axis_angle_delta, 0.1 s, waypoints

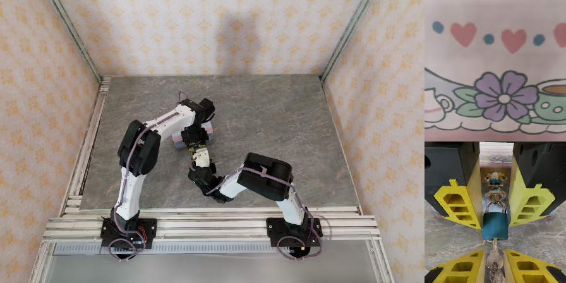R 281 54 35, 90 26 -34, 28 -96 1, 13. L 323 66 44, -4 0 -100, 27 -96 -1, 23. Camera -169 3 955, 49 -1 -87, -1 -100 0

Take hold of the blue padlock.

right position: 0.9 0.2 0.5; rotation: 0.84 -0.37 -0.40 0.8; gripper: 0.5
left position: -0.6 0.0 -0.2; rotation: 0.01 0.99 -0.16 1.6; gripper: 1.2
